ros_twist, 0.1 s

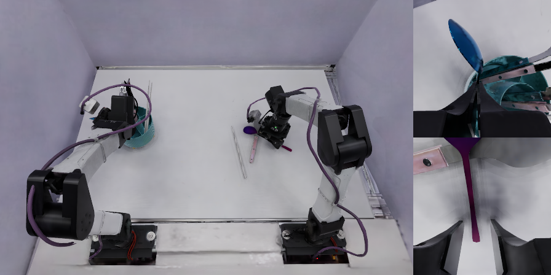R 348 -247 13, 2 3 -100, 87 -49 0, 35. L 351 368 128, 51 64 -58, 85 -46 25, 2. Camera -110 43 857, 50 -1 -87, -1 -100 0

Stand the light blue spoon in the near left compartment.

right_twist: {linear: {x: 0.000, y: 0.000, z: 0.000}, angular: {x: 0.00, y: 0.00, z: 0.00}}
right_gripper: {position: 0.036}
left_twist: {linear: {x: 0.007, y: 0.001, z: 0.009}, angular: {x: 0.01, y: -0.05, z: 0.01}}
left_gripper: {position: 0.001}
